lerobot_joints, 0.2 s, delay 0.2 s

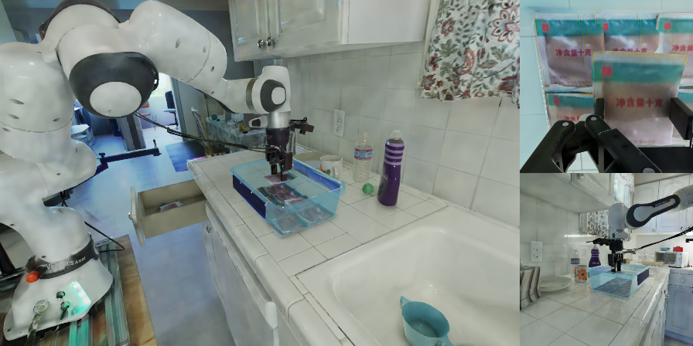R joints -62 43 70 -105 -46 112 -148, 618 -42 92, -3 -2 -100, -12 -99 2, 65. Camera 156 -695 438, 47 79 -38, 84 -53 -7
{"j1.pos": -61.7, "j2.pos": 42.6, "j3.pos": 70.0, "j4.pos": -104.8, "j5.pos": -45.5, "j6.pos": 112.3, "j7.pos": -148.3, "grip.pos": 73}

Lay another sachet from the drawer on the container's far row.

{"j1.pos": -56.8, "j2.pos": 47.6, "j3.pos": 64.9, "j4.pos": -102.0, "j5.pos": -51.3, "j6.pos": 114.0, "j7.pos": -147.4, "grip.pos": 62}
